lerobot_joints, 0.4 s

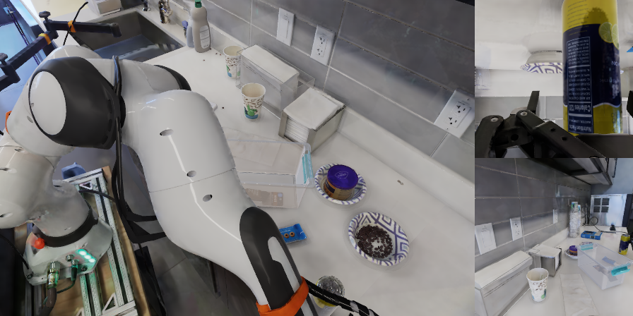R joints -22 43 -49 -109 95 86 -141, 459 -436 106, 80 40 -44, -45 89 0, 88. Camera 213 -518 758, 29 59 -75, 90 -44 0
{"j1.pos": -21.8, "j2.pos": 43.3, "j3.pos": -49.1, "j4.pos": -109.4, "j5.pos": 94.8, "j6.pos": 86.4, "j7.pos": -141.0, "grip.pos": 100}

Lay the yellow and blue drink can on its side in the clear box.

{"j1.pos": -21.9, "j2.pos": 44.8, "j3.pos": -47.7, "j4.pos": -110.3, "j5.pos": 96.3, "j6.pos": 87.2, "j7.pos": -142.8, "grip.pos": 100}
